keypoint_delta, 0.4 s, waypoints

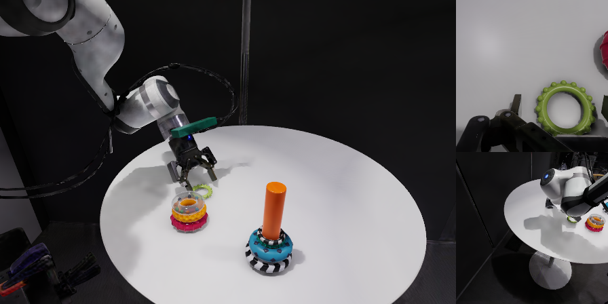R -72 518 719, 44 77 -46, -72 0 -69, 86. Camera 542, 0 49 87, 100 0 0

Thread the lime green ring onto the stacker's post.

R495513495496501495503499502
